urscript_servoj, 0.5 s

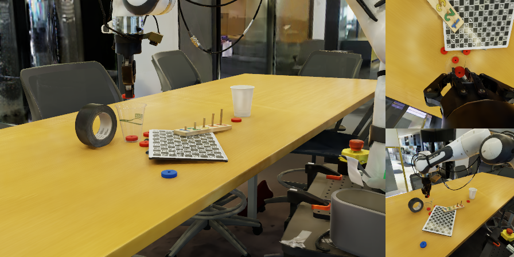R joints -4 35 10 -81 -6 116 -22, 720 46 146, 0 1 -100, -47 88 0, 36. Camera -34 1153 349, 43 -87 -23, -90 -44 -2
servoj([-0.0737, 0.6086, 0.1767, -1.4093, -0.1086, 2.0327, -0.3765])
rq_move(150)

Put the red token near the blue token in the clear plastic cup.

servoj([-0.0734, 0.6489, 0.1696, -1.4676, -0.1202, 2.1349, -0.3677])
rq_move(255)
